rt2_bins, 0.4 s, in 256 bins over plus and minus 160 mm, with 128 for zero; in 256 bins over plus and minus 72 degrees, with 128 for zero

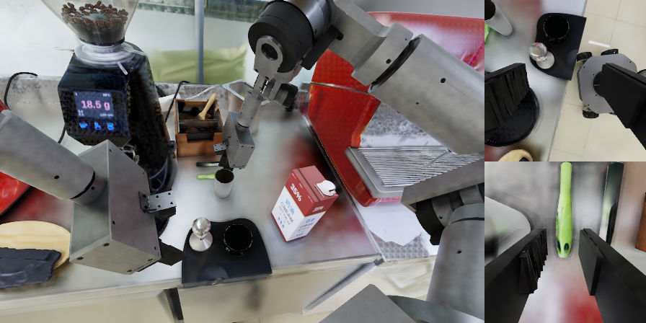R 629 -277 42, 6 18 -98, 96 -27 1, 32. L 402 -51 206, -5 -43 -90, -99 11 0, 72. Base. Head -30 48. Camera 210 -26 574, 57 -42 -71, -48 -87 14

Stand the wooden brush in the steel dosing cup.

0 151 121 174 111 120 148 147 128 128 128 128 128 128 0 128 128 128 128 128
